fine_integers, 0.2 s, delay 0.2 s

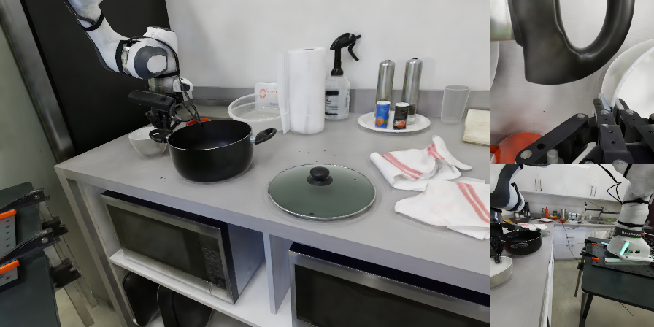R 579 264 57, -13 19 -97, -57 79 23, 5. Camera 265 -673 385, 50 75 -43, 80 -59 -10
57905,26399,5729,9393,-29103,-3454,516

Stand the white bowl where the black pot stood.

57903,26394,5813,9273,-29151,-3458,3545
